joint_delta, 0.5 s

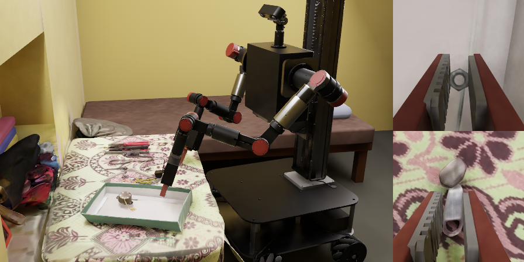R joints 115 -103 -105 -92 -4 91 -3, 417 -115 28, 44 17 -88, 34 -94 0, 12. L joints -130 -97 123 -68 -13 87 -10, 589 209 52, 28 -13 -95, -42 -91 0, 11. Camera 992 1675 855, -32 -88 -34, -94 34 0

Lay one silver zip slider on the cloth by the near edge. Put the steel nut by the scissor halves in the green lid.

R493504498514503475503512 L517497503541507451505510
